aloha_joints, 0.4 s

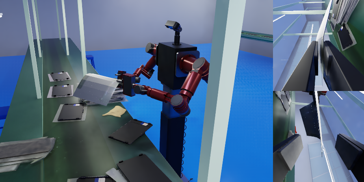R joints 112 -53 29 97 42 30 86, 427 -236 322, 63 72 30, -20 -23 95, 59. L joints -133 -69 160 -92 151 -1 -107, 481 30 384, 45 -89 -1, 0 1 -100, 9. Camera 948 1675 935, -32 -88 -34, -94 34 0
[-2.318, -1.207, 2.796, -1.613, 2.637, -0.020, -1.875, 0.11, 1.957, -0.927, 0.512, 1.691, 0.734, 0.520, 1.494, 0.76]

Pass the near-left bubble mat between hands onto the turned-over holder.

[-2.318, -1.208, 2.796, -1.610, 2.638, -0.019, -1.875, 0.00, 1.968, -0.949, 0.529, 1.702, 0.746, 0.467, 1.481, 0.76]
